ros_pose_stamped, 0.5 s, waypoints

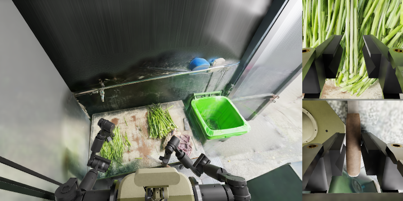R 261 -110 18, 0 0 -100, 87 -49 0, 19. L 470 357 80, 7 6 -100, -53 85 1, 26. Camera -60 30 1245, 64 -4 -77, -5 -100 1
right_pose: {position: {x: 0.2611, y: -0.1101, z: 0.0183}, orientation: {x: 0.863, y: 0.505, z: -0.001, w: 0.002}}
right_gripper: {position: 0.0189}
left_pose: {position: {x: 0.4699, y: 0.3572, z: 0.0800}, orientation: {x: -0.276, y: 0.960, z: 0.018, w: 0.044}}
left_gripper: {position: 0.0258}

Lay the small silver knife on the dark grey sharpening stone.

right_pose: {position: {x: 0.2618, y: -0.1098, z: 0.0411}, orientation: {x: 0.864, y: 0.504, z: -0.001, w: 0.002}}
right_gripper: {position: 0.0147}
left_pose: {position: {x: 0.4700, y: 0.3573, z: 0.0800}, orientation: {x: -0.273, y: 0.961, z: 0.013, w: 0.045}}
left_gripper: {position: 0.0278}
